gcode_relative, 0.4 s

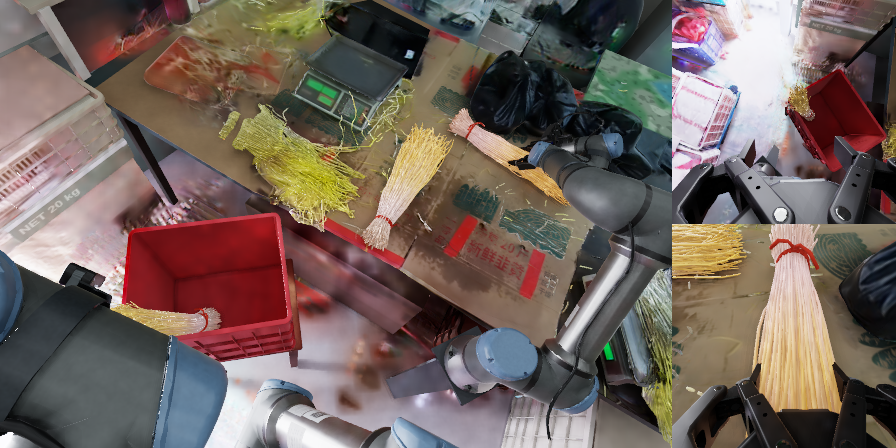R 537 -860 41, 59 32 -75, 47 -88 -1, 73. L 271 397 586, 25 25 -94, 73 -69 1, 88. Camera 80 176 1060, 39 -27 -88, -41 -91 9

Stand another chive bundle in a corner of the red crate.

T1 G91 G1 X-0.1 Y18.5 Z84.6 A-0.7 B0.7 C1.7 S32.5
